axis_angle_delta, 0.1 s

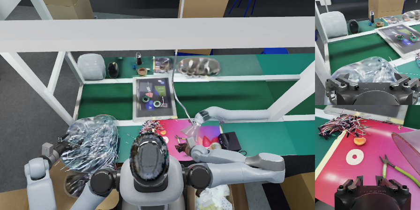R 280 -186 48, 45 31 -84, 39 -91 -13, 28. L 293 459 254, 75 -29 -59, -36 -93 0, 103. Camera -135 -13 1352, 50 -3 -86, -4 -100 1

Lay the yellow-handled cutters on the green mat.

right position: 0.2 -2.4 -0.9; rotation: -0.53 -0.01 -0.85 10.0; gripper: 2.7
